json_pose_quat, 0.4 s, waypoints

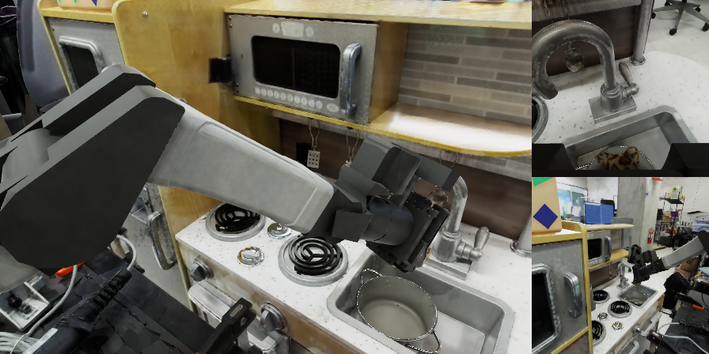R 632 -209 98, 78 -27 -57, -31 -95 1, 30. Camera 199 -322 515, 62 57 -54, 65 -76 -6
{"arm": {"position": [0.632, -0.209, 0.098], "rotation": [0.079, 0.875, -0.138, 0.457], "gripper": 0.030}}

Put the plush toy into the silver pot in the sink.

{"arm": {"position": [0.626, -0.211, 0.005], "rotation": [0.069, 0.897, -0.146, 0.412], "gripper": 0.024}}
